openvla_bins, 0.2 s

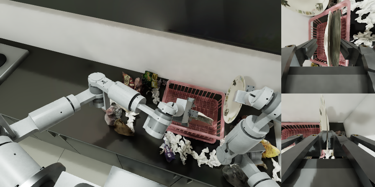R 439 28 736, 41 5 91, 88 24 -41, 2. L 244 92 835, 47 13 87, -24 97 -2, 56. Camera 981, 0 -56 -83

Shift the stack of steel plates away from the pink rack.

128 128 128 128 128 128 0 132 116 132 117 126 128 48
